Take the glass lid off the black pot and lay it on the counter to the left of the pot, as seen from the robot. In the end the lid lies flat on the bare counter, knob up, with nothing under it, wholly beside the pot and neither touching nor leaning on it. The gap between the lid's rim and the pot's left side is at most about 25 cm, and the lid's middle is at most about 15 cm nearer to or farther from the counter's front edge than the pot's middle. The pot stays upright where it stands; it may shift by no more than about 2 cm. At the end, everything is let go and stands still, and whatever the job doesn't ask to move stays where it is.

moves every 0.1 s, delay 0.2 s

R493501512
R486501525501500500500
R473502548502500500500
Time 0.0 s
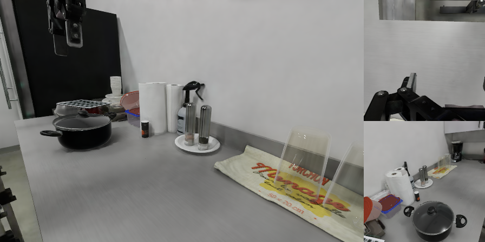C517 R449499338503599483430514570088e338415302

R463503566503501501500
R455503576504502501500
R452503578504502501500
R452502577504502501500
R453503576504502501500
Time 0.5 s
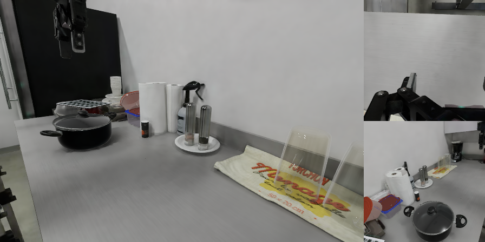C517 R438501361503599486429512570088e338415303

R455504576504502501500
R457505577504503501500
R458506579504503501500
R460506581504503501500
R460507583504503502500
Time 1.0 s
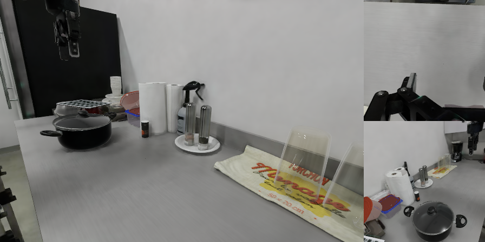C517 R419503389503600491429509570088e339414307

R461509584504502502500
R461511584503502502500
R461513584503502503500
R461516585503503503500
R461519585504503503500
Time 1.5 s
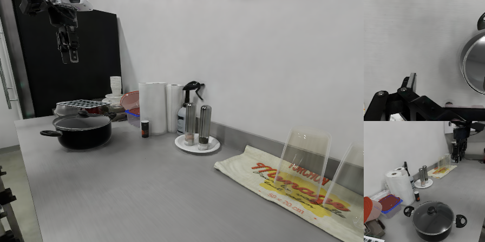C517 R403507418503600495429506570088e345414318

R465521577503503503500
R469522569503502503500
R479519554502502502500
R487515542
R496508526
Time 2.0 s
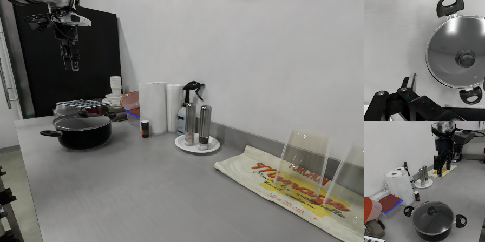C517 R388515443500600499429500571088e353416332

R501502516
R503497509
R503495506
R502496505
R502497504
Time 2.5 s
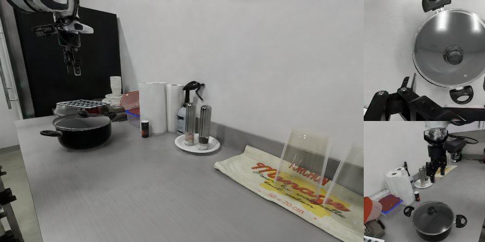C517 R387518449499600500430499571088e356418338

R501498503
R500499502
hold
hold
hold
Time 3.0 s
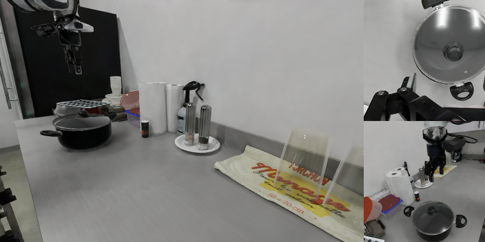C517 R388517450500600500431500572088e357418338

hold
R500499498
hold
hold
hold
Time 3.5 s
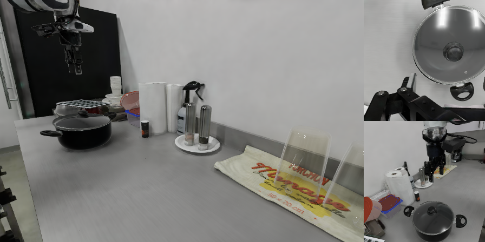C517 R388517450500600500431500572088e357418339

hold
R498511507501496501500
R497522514501492502500
R496536522502487503500
R496547529503482504500
R497554531503480504500
R498556530504479504500
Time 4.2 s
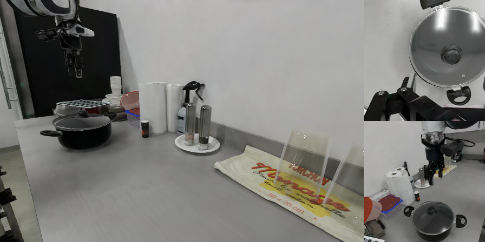C517 R386522452499600499426500568088e359420342

R497556527504479504500
R497556523504479505500
R498545518504483504500
R499535513504486503500
R501519510504491502500
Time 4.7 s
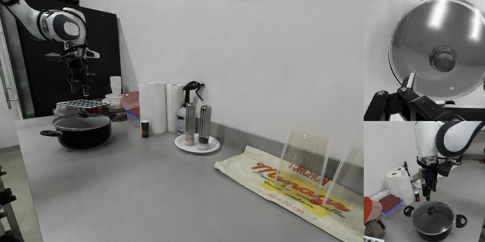C517 R384545460493600500412494548088e366427353

R502507507503494501500
R503500506503496500500
R503498505503496500500
R503498503503497500500
R503499502502497500500
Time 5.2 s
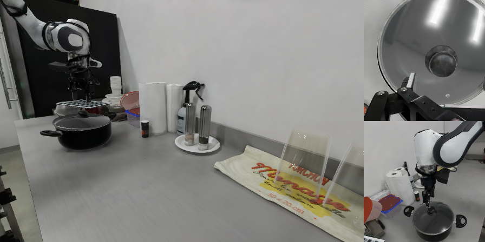C517 R383550462491600500410492543088e369430357

R503500502502498500500
R502500501
hold
hold
R499501499
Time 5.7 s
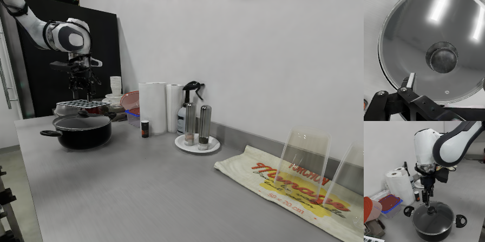C517 R384549463491600502409491540088e369430357

R499502498
R499502498
R499501498
hold
hold
hold
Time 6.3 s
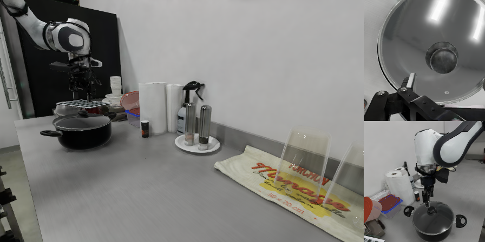C517 R384550463491600502409491540088e369430357

hold
R499509498
R497520497
R497530497
R497536498
R499533499
R501527501499500498500
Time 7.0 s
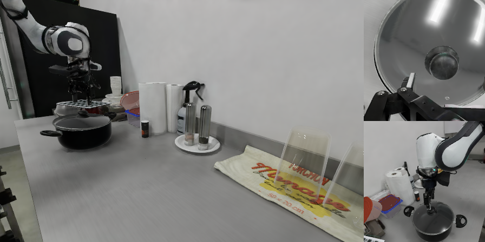C517 R383556462490599503409490540088e370431358

R502517501
R502510502
R502504502
R503502502
R503501502
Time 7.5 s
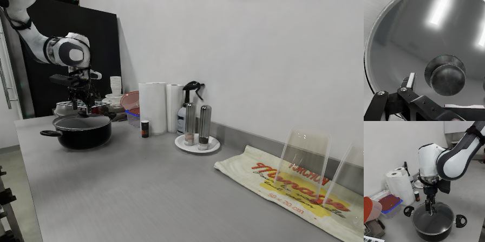C517 R382563461490599502409490539088e372434361

R503501502
R503501502
R502501502
R501500503499501499460
R501500503499501500460
R501500502499501500460
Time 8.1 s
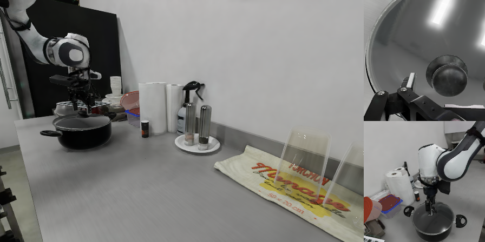C517 R382563461492600502409492540085e371434361

R501501501499501500460
R500501499499500500460
R500501499499500501460
R500501498499500501460
R500501499499500501460
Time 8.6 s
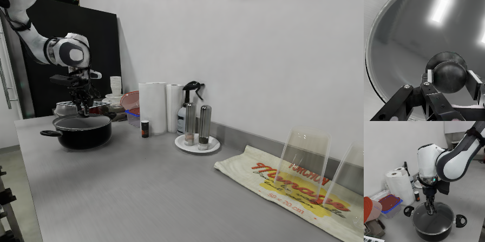C517 R383563462492600502409492540047e371434362

R500501499499500501460
R499501499
R500501499
R500501499
R500501499
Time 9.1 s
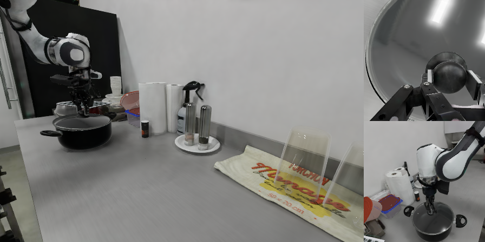C517 R383563462492600501409492541047e371435362

R500497500
R500493502
R500484502
R500475502
R500465502
R500455503
R498454503
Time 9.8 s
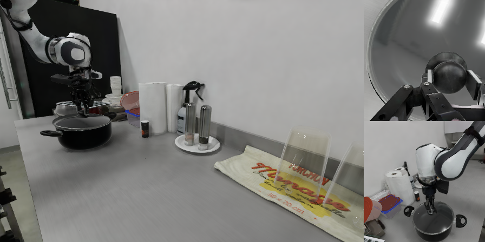C517 R383562462492600499409493541047e371434362

R497456502503499500490
R496465500503499500490
R495473500503499500490
R496479499
R496481499
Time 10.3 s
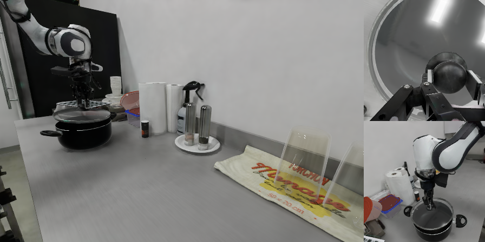C517 R384554463492600499409493541047e370432360

R496482499
R496482499
R496483498
R497487497
R499493496
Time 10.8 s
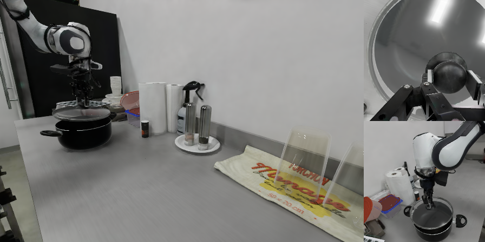C517 R383551464492600501409492541047e369431359

R500499497
R500502498
R501504501
R500503502
R500502504
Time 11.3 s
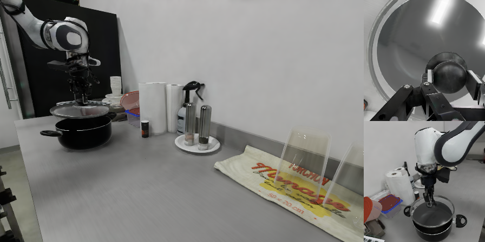C517 R383549462492600501409492540047e368429356

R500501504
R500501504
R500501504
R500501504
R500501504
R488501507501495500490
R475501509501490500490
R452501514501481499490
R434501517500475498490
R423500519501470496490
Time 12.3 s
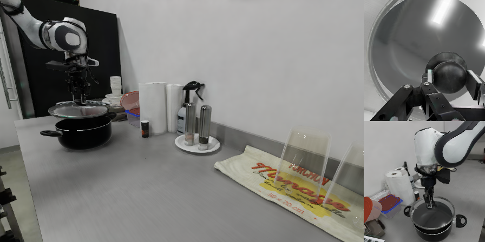C517 R377549463491600501406491533047e366429357

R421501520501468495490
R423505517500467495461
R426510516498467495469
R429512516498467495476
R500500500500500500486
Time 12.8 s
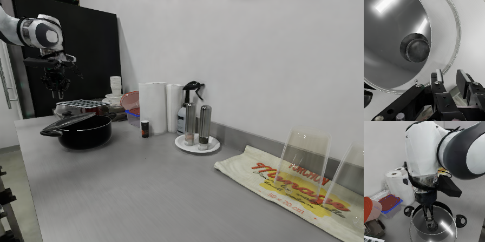C517 R344546471493600503400493494014e361430360

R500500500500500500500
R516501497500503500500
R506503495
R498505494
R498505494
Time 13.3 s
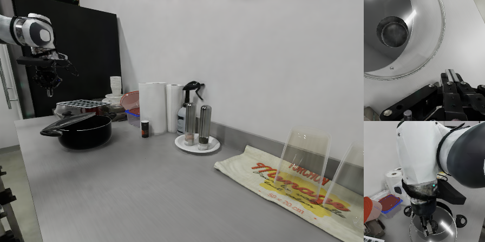C517 R339544473493600503401493486000e359431362

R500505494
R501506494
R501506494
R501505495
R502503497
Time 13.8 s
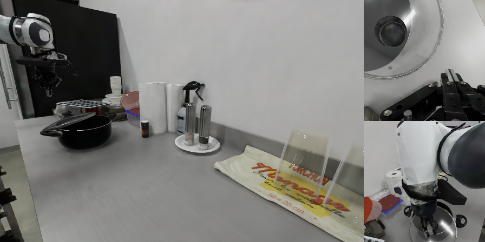C517 R338544473492600503401493486000e359431362

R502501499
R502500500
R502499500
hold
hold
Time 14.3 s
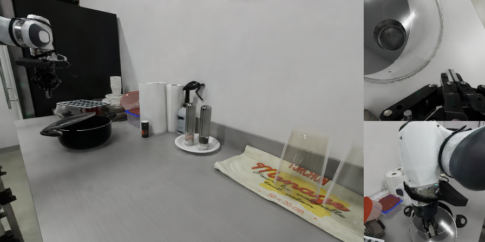C517 R338546472493600502401493486000e359431362

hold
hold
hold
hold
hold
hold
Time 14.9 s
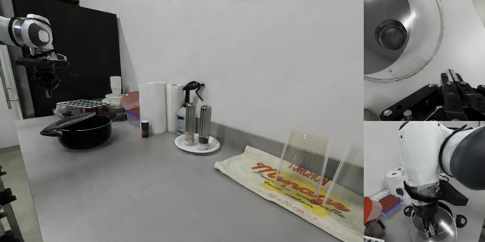C517 R338545472493600503401493486000e359431362

R508502498498495495540
R516503496497491491540
R524504492495486487540
R528504491493482485540
R531505491493481484540
R532505492492480484540
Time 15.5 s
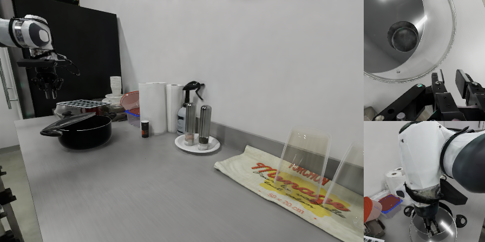C517 R343547470502600501403502477028e358431362

R531509493492480484540
R529512494492480484536
R521514497493483487526
R513516498494487490516
R507514500495492494506
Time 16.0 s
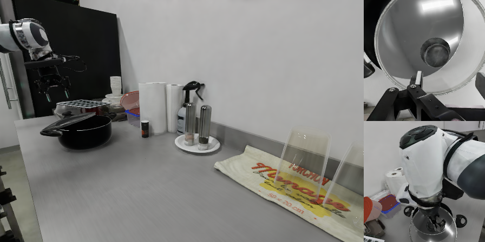C517 R356549467526597497415521451081e356431363

R503510501497496497500
R502507501497498498500
R501504502
R501504502
R500504502
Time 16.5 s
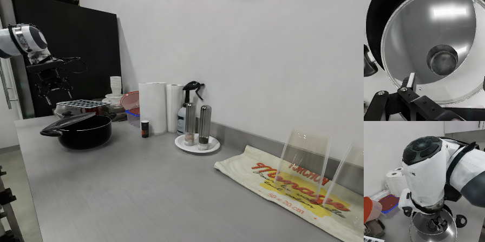C517 R357552466531595497420524445088e356432365

R500504503
R500503504
R499502504
R499501503
R499500502
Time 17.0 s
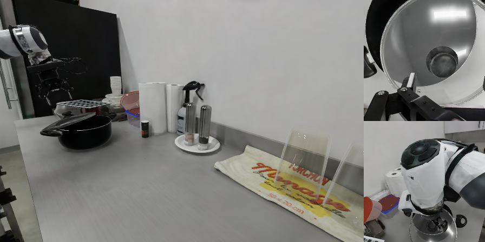C517 R358553466532595495420524444088e356433366

hold
hold
hold
hold
hold
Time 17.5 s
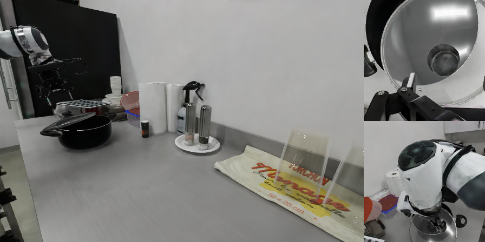C517 R357553467532595495421523444088e356434367

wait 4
R504509498
R508519497
R511530496500500501500
R513538496
R511536498
R508530500
R504520501502501502500
R502512502502502502500
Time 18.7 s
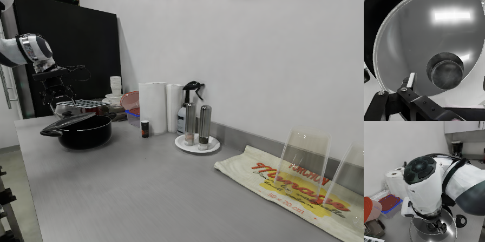C517 R361562465532595493421522443088e358436369

R501506502503502501500
R500504503503502501500
R500503503503502501500
R500504503503502501500
R500504502503502501500
R500504501
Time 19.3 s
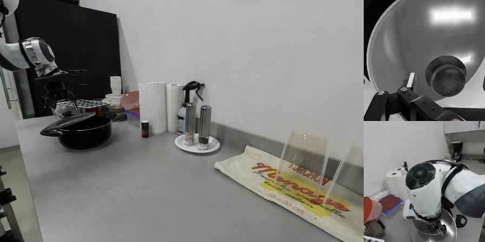C517 R362565465531595493421521443088e359438371

R500503499501501500460
R500502499501501500460
R499501499500500500460
R500500500500500500460
R500499500500500499460
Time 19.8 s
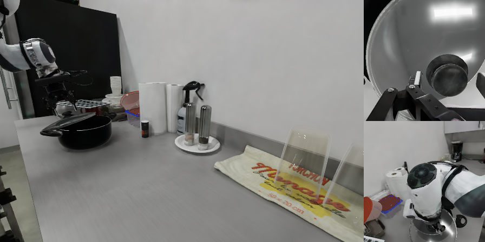C517 R362566465530595494420522444063e359438371

R500499500500500499460
R500499500500500499460
R500499500500500500460
R500499500500500500460
hold
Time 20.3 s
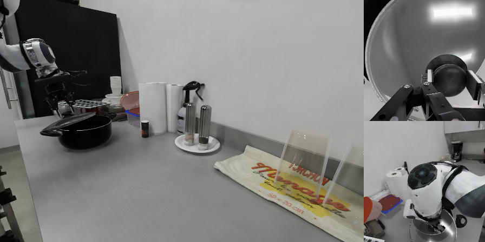C517 R362566465530595494420522444047e359438370

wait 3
R499495502
R498491503500500501490
R495482504501500505490
R492472504502500510490
R488462505503500517490
R488454504504498521490
R490454502504498522490
R492456499505497522490
R494468497503497515490
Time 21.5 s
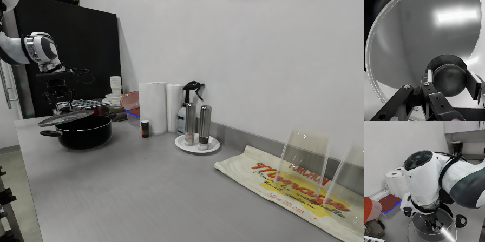C517 R358559468513599497416509447047e362435367

R495478496503497509490
R494485497502497505490
R492488498501497504490
R493488499501497504490
R496487500501497503490
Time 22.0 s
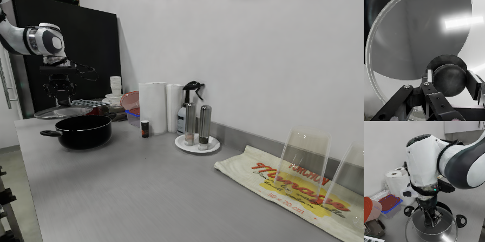C517 R358554467503600499415502447047e365432362

R499487500501498502490
R501490499
R501494498
R500498497
R499501498
